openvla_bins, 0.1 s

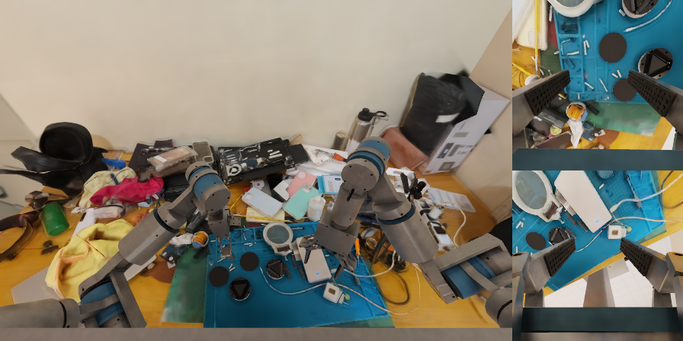R 182 272 622, 1 74 67, 87 32 -37, 77. L -81 250 747, 13 68 72, 11 71 -69, 93. Base. Camera 766, -1 -74 -67

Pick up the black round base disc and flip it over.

128 128 128 128 128 128 215 137 134 129 127 145 148 254 128 128 128
